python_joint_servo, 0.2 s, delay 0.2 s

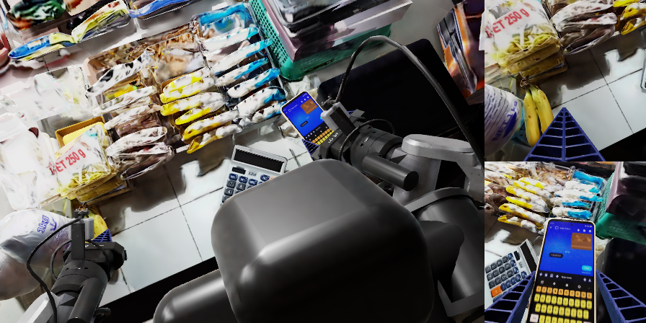R joints 20 -73 24 -144 -5 39 -39, 275 -235 217, 66 27 -71, 37 -93 -1, 82. L joints 27 81 -20 -135 9 30 38, 253 290 180, 56 -23 -79, -37 -93 0, 0. Camera 110 23 1158, 17 -7 -98, -40 -92 0
right.servo_j([0.357, -1.275, 0.414, -2.506, -0.084, 0.685, -0.689])
right.gripper.move(0.082)
left.servo_j([0.473, 1.417, -0.356, -2.362, 0.151, 0.515, 0.658])
left.gripper.move(0.000)

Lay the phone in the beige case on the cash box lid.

right.servo_j([0.709, -1.315, 0.064, -2.395, -0.112, 0.489, -0.579])
right.gripper.move(0.042)
